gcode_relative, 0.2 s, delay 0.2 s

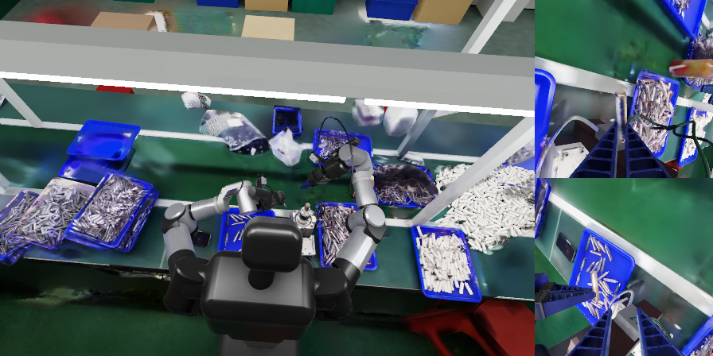R 479 -163 262, -2 63 -78, 43 -70 -57, 28. L 421 -74 215, 40 -52 -75, 23 -74 64, 10. Camera -183 -10 1378, 53 1 -85, 6 -100 3

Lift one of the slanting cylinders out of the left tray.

T1 G91 G1 X0.0 Y0.0 Z0.0 A0.0 B0.0 C0.0 S27.0
T2 G91 G1 X10.5 Y-21.9 Z-3.6 A-1.7 B-1.6 C-1.9 S0.0
